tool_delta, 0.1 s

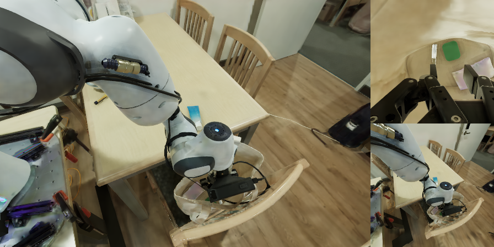R 137 701 244, 16 98 -8, -96 13 -25, 40. Camera 605, 0 78 63, 100 -1 0

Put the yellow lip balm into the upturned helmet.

R504495480500499501539
